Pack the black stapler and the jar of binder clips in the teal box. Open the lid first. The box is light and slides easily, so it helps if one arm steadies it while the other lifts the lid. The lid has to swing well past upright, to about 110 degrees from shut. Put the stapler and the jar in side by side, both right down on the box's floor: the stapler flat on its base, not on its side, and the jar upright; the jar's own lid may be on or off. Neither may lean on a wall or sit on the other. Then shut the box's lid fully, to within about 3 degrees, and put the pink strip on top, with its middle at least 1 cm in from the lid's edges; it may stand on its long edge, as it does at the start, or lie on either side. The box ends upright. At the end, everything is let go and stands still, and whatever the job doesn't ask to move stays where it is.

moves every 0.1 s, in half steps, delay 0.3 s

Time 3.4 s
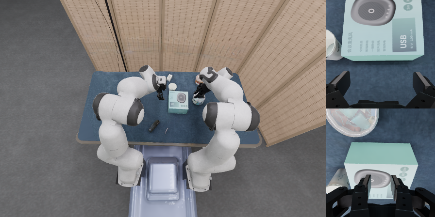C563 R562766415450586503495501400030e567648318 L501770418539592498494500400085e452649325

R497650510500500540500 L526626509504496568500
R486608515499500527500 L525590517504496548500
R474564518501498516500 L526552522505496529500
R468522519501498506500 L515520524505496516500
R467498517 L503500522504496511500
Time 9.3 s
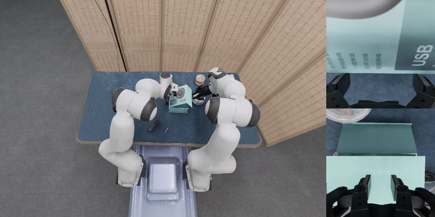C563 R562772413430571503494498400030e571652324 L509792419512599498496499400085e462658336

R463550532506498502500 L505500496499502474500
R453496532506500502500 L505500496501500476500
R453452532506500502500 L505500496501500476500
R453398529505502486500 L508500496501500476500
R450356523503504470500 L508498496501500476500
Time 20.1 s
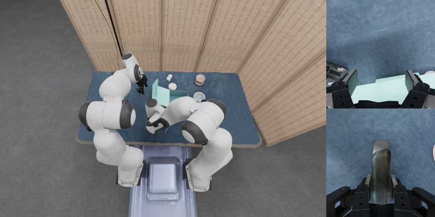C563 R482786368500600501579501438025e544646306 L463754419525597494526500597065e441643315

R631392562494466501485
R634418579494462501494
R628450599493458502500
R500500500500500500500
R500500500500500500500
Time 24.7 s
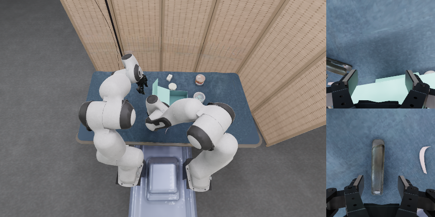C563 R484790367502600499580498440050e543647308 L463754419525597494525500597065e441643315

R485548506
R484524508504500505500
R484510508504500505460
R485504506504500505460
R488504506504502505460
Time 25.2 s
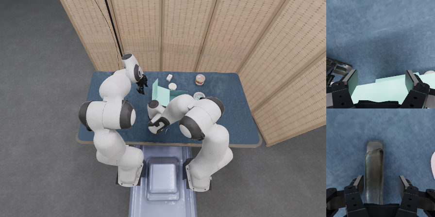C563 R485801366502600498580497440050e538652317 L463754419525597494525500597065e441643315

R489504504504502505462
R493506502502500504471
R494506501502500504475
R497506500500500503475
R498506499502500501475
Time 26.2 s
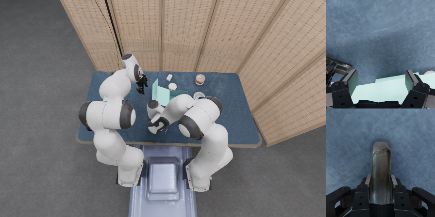C563 R483801368500600500580500440025e538652317 L463754419525597494525500597065e441643315

R502504497
R502504497
R502504497
R502494497
R502484497
R502460497
R502436497
R511396496500498500490
R524364491
R552334497497490498490
R577318501497484498490
R604322518496476499490
R619334532496470499490
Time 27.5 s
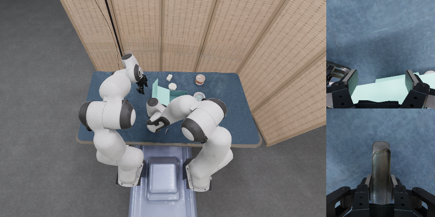C563 R483786371500600502581501441025e544647308 L463754419525597494525500597065e441643315

R626368555496466499490
R626398573494462501490
R617438594492460501490
R607466611492458501490
R594496621492456501490
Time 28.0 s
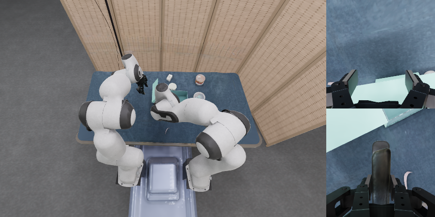C563 R504762384501600504590501456025e554641296 L463754419525597494525500597065e441643315

R582520630490456500490
R567540626490460500490
R555550622490462500490
R539548605493466500490
R527542591494470501490
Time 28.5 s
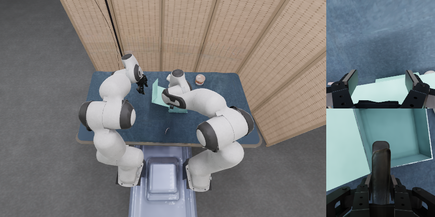C563 R522762405500600503597500475025e556643304 L463754419525597494525500597065e441643315

R513526565496476502490
R503514545496480502490
R498498526499484502490
R494486511499488502490
R495480504499490502490
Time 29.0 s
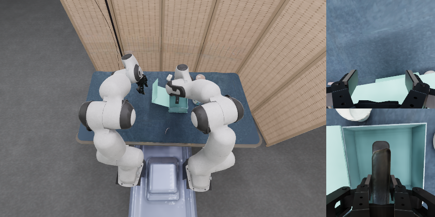C563 R529773420501600500599499490025e554650320 L463754419525597494525500597065e441643315

R496478502500492503490
R494480501500492503490
R494480501499492502490
R496480499499494502490
R496482499
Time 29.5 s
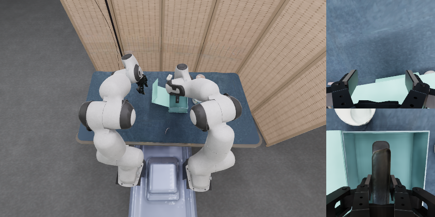C563 R529774422501600500600499492025e554651322 L463754419525597494525500597065e441643315

R498484496
R502488491
R503490490
R502494491
R500496493
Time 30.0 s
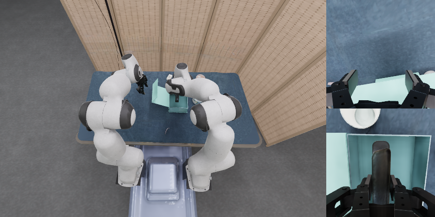C563 R528772423501600501600499495025e554651322 L463754419525597494525500597065e441643315

R498500496
R498502496
hold
hold
hold
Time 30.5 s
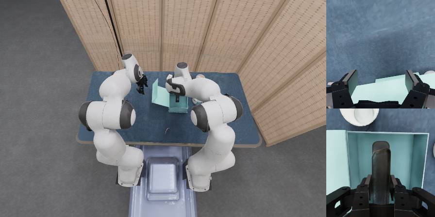C563 R529771422501600500600499495025e554650321 L463754419525597494525500597065e441643315

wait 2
R500520497
R498536496
R498572496
R496606499
R494632505
R494646508
R493630512
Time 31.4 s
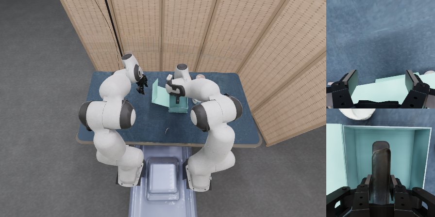C563 R529779419501600498600499495025e553653325 L463754419525597494525500597065e441643315

R495608516
R494572521506500502490
R495544524507500500490
R495522526507500500514
R495512526507500500512
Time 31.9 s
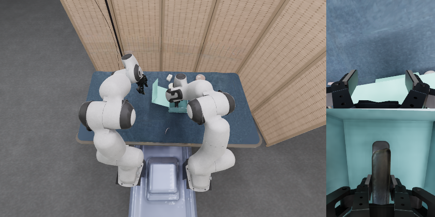C563 R529799417500600497600499495025e552658333 L463754419525597494525500597065e441643315

R495510526507500500512
R496510522506500499506
R497512520
R497514518
R498514516
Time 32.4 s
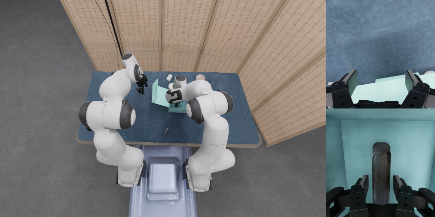C563 R529800418500600498600500495037e551660335 L463754419525597494525500597065e441643315

R499512512
R500510507
R499504504
hold
R500480500
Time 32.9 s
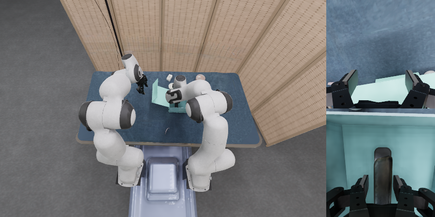C563 R528802420500600499600500495037e551661336 L463754419525597494525500597065e441643315

R500462500
R501436496
R502414491
R510420483496464499500
R520434477496428499500
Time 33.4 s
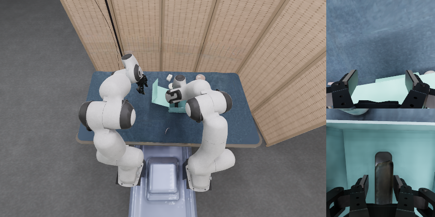C563 R528799422500600501600500495037e552661335 L463754419525597494525500597065e441643315

R531458473494388498509
R539476469494362498509
R539488465494352498511
R532490464494388498500
R529488465495382496500
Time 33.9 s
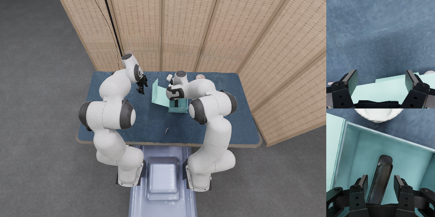C563 R529791424500600503592499539046e555658332 L463754419525597494525500597065e441643315

R528486466495376496500
R528486466495366496500
R525510467495396496500
R521534469495428496500
R512554471494458498500
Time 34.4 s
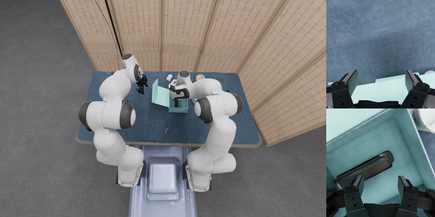C563 R533791423499600502536498593050e561658333 L463754419525597494525500597065e441643315

R500570477496476499500
R482558484497486500500
R470544490499490502500
R454522495500494500500
R442506501
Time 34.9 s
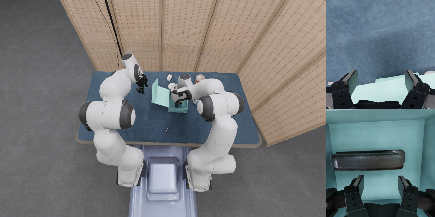C563 R535800419500600500508500600050e563660335 L463754419525597494525500597065e441643315

R437500500
R439500501
R456502499
R472504497
R488506496
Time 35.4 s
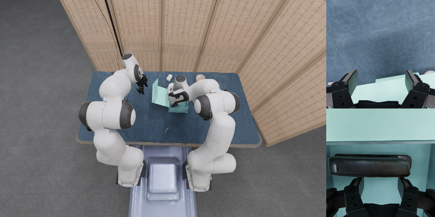C563 R524801420499600502506498600050e561662338 L463754419525597494525500597065e441643315

R496504495
R509498492
R519490492
R524446491
R530402490
R529354485494498498500
R526322479494496498500
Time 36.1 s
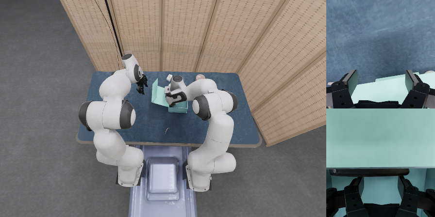C563 R523799421499600502507498600050e560660335 L463754419525597494525500597065e441643315

R547326471494496498515
R571346463493496500515
R561400459493496500513
R543450457492496501500
R517486455490496503500
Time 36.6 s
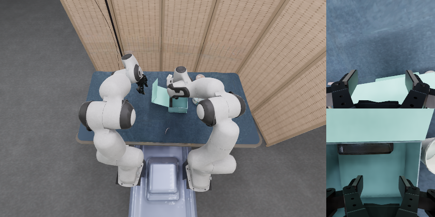C563 R531771424501600504508496600063e562653326 L463754419525597494525500597065e441643315

R499502454490494503500
R496502459490494503500
R497498465490496503500
R499494472493498502500
R502490481
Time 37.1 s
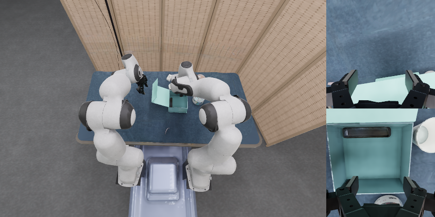C563 R534768422501600503507497600065e562649320 L463754419525597494525500597065e441643315

R504492488
R504494495
hold
hold
R500504503
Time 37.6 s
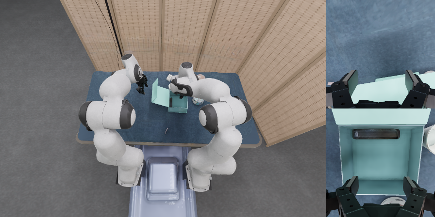C563 R534767419500600500506500600065e562648318 L463754419525597494525500597065e441643315

R500504503
R499504502
R498504503
R498504503
R498502503
R498502503
R498502503
R498502503
R498502503
R498502503
R499502504
R499502504
R499502504
R499500504
R499500504
R499498504
R505500506 L506484502
R512500507 L514468505
R531502506502502504500 L533438510
R547504508502504504500 L552410514
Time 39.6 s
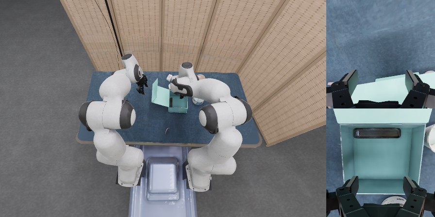C563 R535767418500600500506500600065e562648318 L463754419525597494525500597065e441643314

R568508509502504507500 L575398517
R582512507503506510500 L594396518
R595518507504508511500 L613420520495498504500
R603522503506508512500 L626444523494498505500
R608528499505508514500 L639482525494498505500
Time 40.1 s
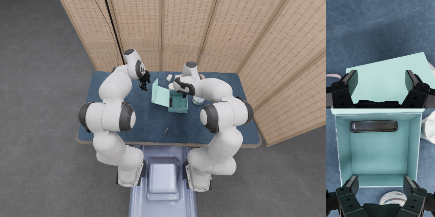C563 R545768421496600500510501600065e565648318 L475739422527596496526496596065e443643313

R610532498506510515500 L650514531492498507500
R611534499506510515500 L659554535492498507500
R611536499505510514500 L667582541494496508500
R608536499505510514500 L673610546497496508500
R604536501505508514500 L678628547498496506500
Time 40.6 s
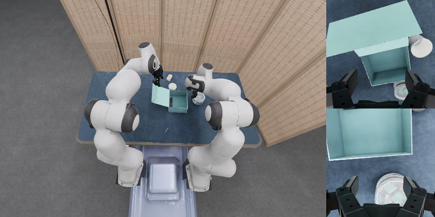C563 R566773422487599503517500598065e572649319 L503736424528596495527498596065e449646319

R598534506505508514500 L675640547498496506500
R593532510503508512500 L671644549499496504500
R582528514503506510500 L659642548499496504500
R574524516504504508500 L649636548501496506500
R556518515502502507500 L631618546501496506500
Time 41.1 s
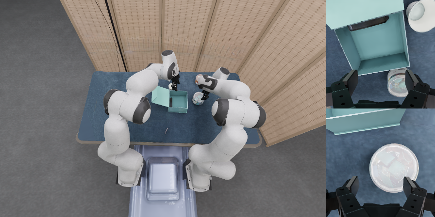C563 R587779421479598505524500597065e580652322 L535760426527596493527500596065e461658334

R545512514501502506500 L617604544502496504500
R526506509 L590576540502496504500
R512502507 L567554538504496505500
L542530534504496505500
L524514528504496505500
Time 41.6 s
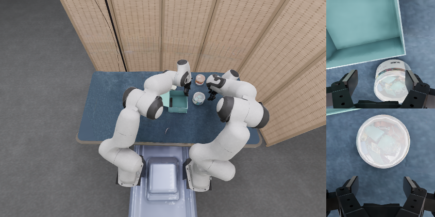C563 R597782424477597507527499596065e585655324 L556780429527596491527501596065e473673345

R498498496 L514506521504496505500
R498498496 L508504516502496507500
R498498496 L506506512502496507500
L506508512502498507500
L507508508501498506500
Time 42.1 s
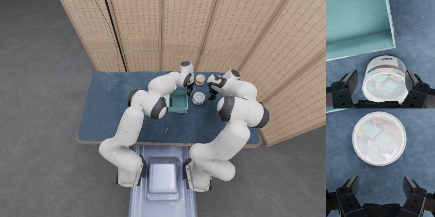C563 R597782424476597507527500596065e586656325 L559781432527596493526500596065e476679348

L505506504
L503504500
hold
hold
L496496499
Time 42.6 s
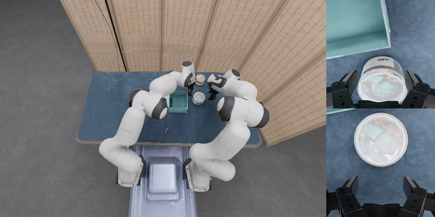C563 R597782424475597506526500596065e586656325 L560783433525597494525500597065e477680348

L497498498
hold
hold
hold
hold
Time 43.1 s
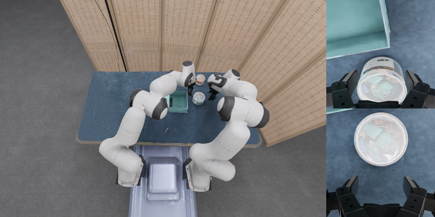C563 R597782424475597506526500596065e586656325 L560783433525597493525500597065e478681348

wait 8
R500514500 L501514496
R498530499 L505528496
R494548501 L510544497
R494556505 L517552500
R493558510 L522556504
R493550512 L524552508
R495536514505500496500e519518514 L523538513505500496500e524530501
R494528515505498496500e517516510 L524528515505500496500e526528499
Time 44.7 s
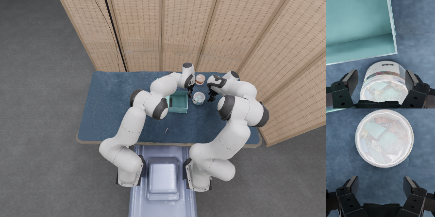C563 R596788422474596504526503596065e587658327 L559788431523597491526503597065e479682349

R495522514505498496500 L524522518506500495500
R498522513505500494500 L527520521506500495500
R499522514505500494500 L529522522506500495500
R498524513505500494500 L527524523506500495500
R496520512505500494500 L527522523506500495500
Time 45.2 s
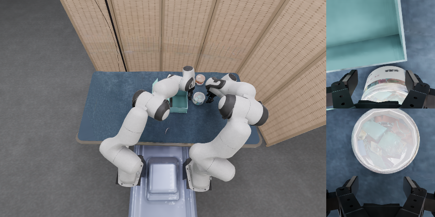C563 R594794423473596505526502596065e589661330 L561794429522597491525503597065e481685349

R497518510503500492500 L526520522505500494500
R500512510502500494500 L525516524505500494500
R500508510502500494500e512508501 L522512524505500494500
R502506511503500492500 L522508524506500495500
R502506511503500492500 L520506523506500495500e517520498
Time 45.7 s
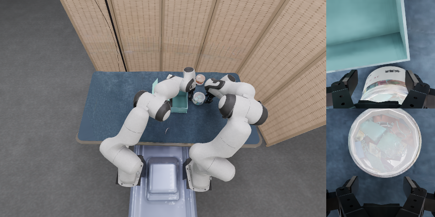C563 R593796423472596505526502596065e590662331 L562796429522597491526503597065e482686349

R504506511502502494500 L520506523506500495500
R501506508 L519508522505500494500
R501504506 L517508518505500494500
R502502504 L510508513
L504506508
